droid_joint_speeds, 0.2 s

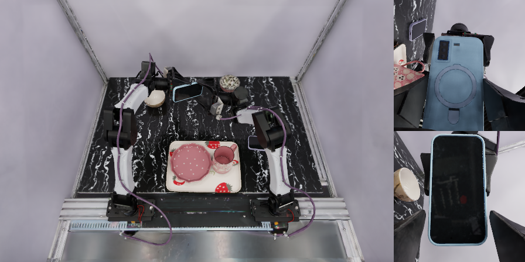R joints 20 131 80 72 -67 -56, 471 23 225, 2 99 15, 24 -15 96, 87. L joints -9 129 107 -18 72 -67, 471 66 232, 11 -97 -21, 27 -17 95, 75. Camera -171 15 976, 50 1 -87, 0 -100 -1

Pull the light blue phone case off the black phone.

[-0.02, -0.12, -0.16, 0.07, -0.02, 0.02, 0.00, 0.00, -0.02, -0.04, 0.03, 0.00, 0.00, 0.61]
